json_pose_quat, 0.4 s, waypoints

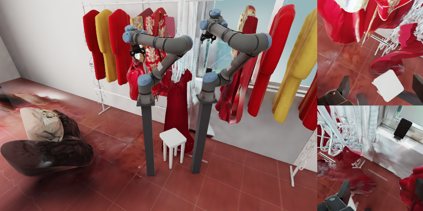R 381 -337 1460, 48 -1 -88, 1 -100 1, 88. L 334 330 1351, 40 -20 -89, -7 -98 18, 88. Camera -1251 210 1756, 85 -3 -52, -5 -100 -2
{"right": {"position": [0.381, -0.337, 1.460], "rotation": [0.005, 0.969, 0.008, 0.248], "gripper": 0.088}, "left": {"position": [0.334, 0.330, 1.351], "rotation": [0.098, 0.973, -0.015, 0.210], "gripper": 0.088}}

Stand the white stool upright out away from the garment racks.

{"left": {"position": [0.284, 0.307, 1.178], "rotation": [0.246, 0.958, -0.036, 0.146]}}
